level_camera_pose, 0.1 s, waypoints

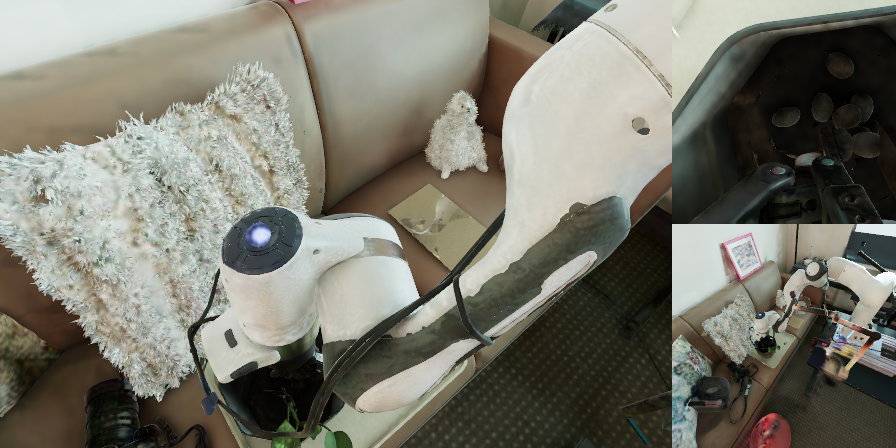R -54 597 185, 1 100 0, 97 -1 -26, 27. Camera 697, 1 78 62, 100 -2 0
R486649296501600500597499474027

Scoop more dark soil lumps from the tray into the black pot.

R487649296500600499597500474004
